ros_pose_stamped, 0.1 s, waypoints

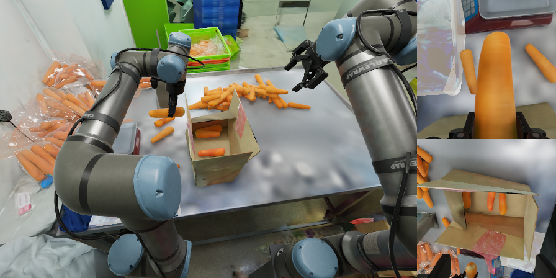R 465 -230 560, 17 46 -87, -96 -14 -26, 88. L 526 213 357, -6 26 -96, 99 11 -3, 44. Camera -112 24 935, 64 3 -77, 3 -100 -1
right_pose: {position: {x: 0.4650, y: -0.2296, z: 0.5601}, orientation: {x: -0.751, y: 0.610, z: 0.082, w: 0.238}}
right_gripper: {position: 0.0875}
left_pose: {position: {x: 0.5260, y: 0.2126, z: 0.3572}, orientation: {x: -0.663, y: -0.737, z: -0.077, w: 0.110}}
left_gripper: {position: 0.0441}

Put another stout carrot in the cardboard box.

right_pose: {position: {x: 0.4652, y: -0.2295, z: 0.5600}, orientation: {x: -0.753, y: 0.610, z: 0.083, w: 0.233}}
right_gripper: {position: 0.0874}
left_pose: {position: {x: 0.5013, y: 0.1309, z: 0.4277}, orientation: {x: -0.676, y: -0.726, z: -0.086, w: 0.092}}
left_gripper: {position: 0.0036}
